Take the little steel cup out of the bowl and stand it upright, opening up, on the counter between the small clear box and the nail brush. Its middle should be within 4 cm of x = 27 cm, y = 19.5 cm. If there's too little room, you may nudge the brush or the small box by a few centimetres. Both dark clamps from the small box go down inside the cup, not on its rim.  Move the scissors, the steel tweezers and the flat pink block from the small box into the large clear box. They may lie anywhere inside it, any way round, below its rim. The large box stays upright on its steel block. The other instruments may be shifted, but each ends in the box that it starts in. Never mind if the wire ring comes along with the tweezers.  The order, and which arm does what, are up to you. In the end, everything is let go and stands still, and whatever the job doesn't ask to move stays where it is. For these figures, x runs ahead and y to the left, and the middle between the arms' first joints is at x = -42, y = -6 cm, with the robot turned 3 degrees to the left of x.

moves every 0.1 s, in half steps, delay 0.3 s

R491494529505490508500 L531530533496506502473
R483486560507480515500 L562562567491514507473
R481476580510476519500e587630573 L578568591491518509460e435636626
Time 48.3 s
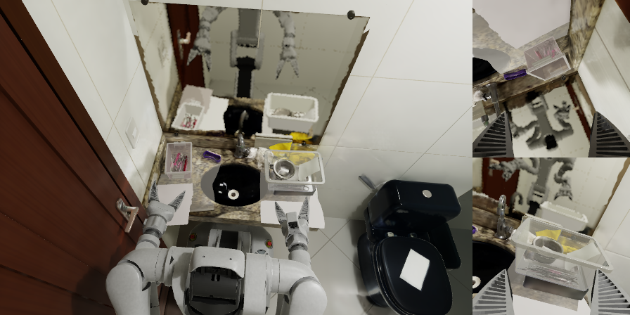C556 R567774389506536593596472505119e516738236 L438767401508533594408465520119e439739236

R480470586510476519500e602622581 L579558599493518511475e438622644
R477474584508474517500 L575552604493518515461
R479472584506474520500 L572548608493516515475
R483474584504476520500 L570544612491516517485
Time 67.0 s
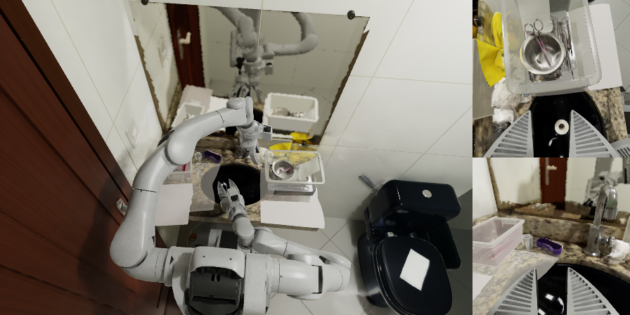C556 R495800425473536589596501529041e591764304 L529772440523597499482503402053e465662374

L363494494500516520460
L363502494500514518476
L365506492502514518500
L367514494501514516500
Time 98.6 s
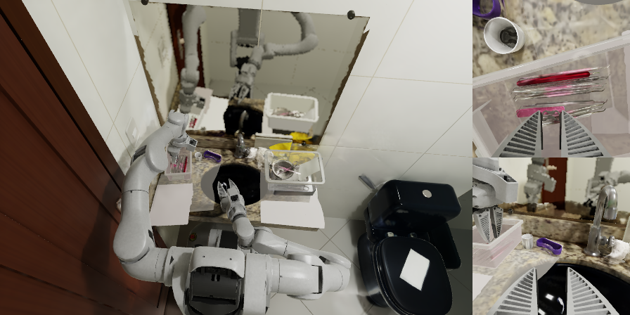C556 R495800425472536589596501529041e591764304 L428815465480598503481499402026e443693386

hold
hold
hold
hold
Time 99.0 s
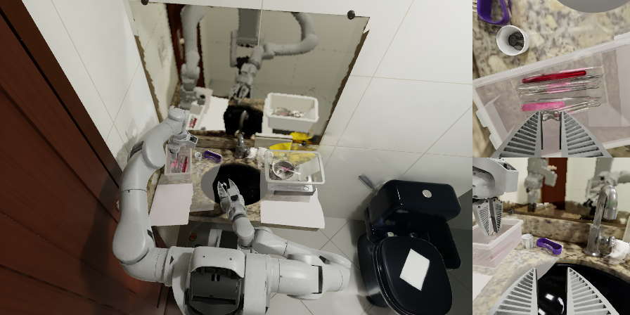C556 R495800425472536589596501529041e591764304 L429811465480598503481499402026e442687386

L527460508504502496500
L557422513507506489500
L582406521509510485500
L590412522509510485500
L604452523507508487500
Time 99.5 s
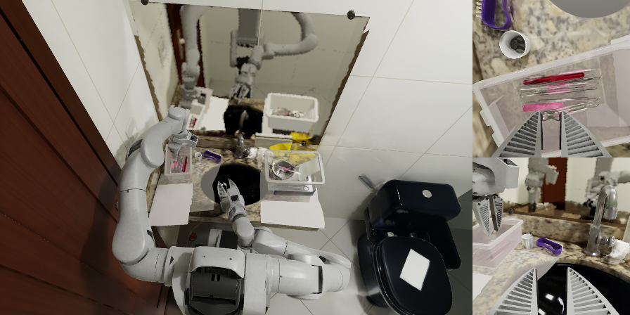C556 R495800425472536589596501529041e591764304 L432807465482598504481501402026e441684385

L615486524505506488500
L578552515503506492500
L539600509501504494500
L516576501
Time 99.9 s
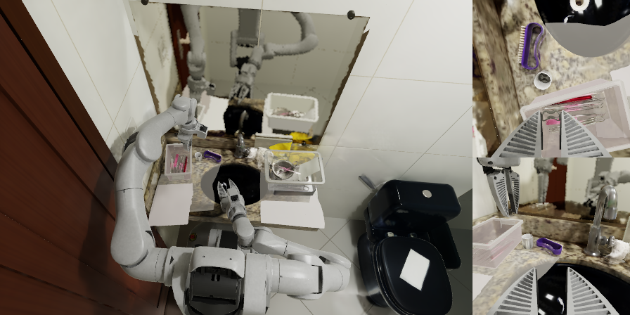C556 R495800425472536589596501529041e591764304 L451793470492599510476508403026e442675384

L508532495
L506506497
L504502500
hold
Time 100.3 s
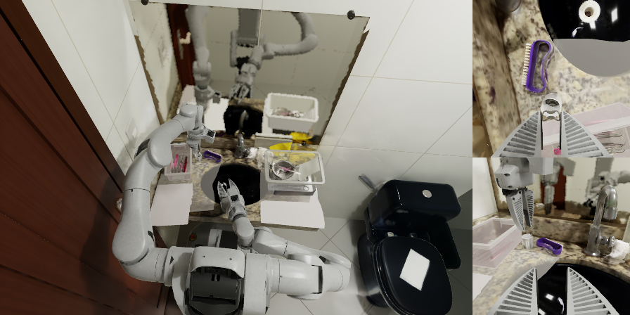C556 R495800425472536589596501529041e591764304 L458805472496599511475510404026e447684385

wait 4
L498514502
L496528504
L498532502
L502528500
